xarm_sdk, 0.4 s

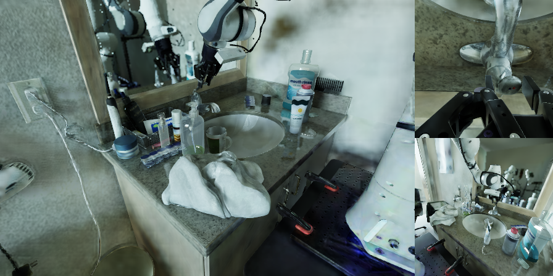R 686 -91 152, 35 -1 -94, 1 100 -1, 40. Camera 65 528 396, 61 -62 -50, -72 -69 -2
arm.set_servo_cartesian([686.1, -91.0, 151.7, -179.7, 20.5, 179.3])
arm.set_gripper_position(389)

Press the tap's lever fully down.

arm.set_servo_cartesian([695.3, -98.2, 176.5, -179.9, 20.1, 179.2])
arm.set_gripper_position(385)
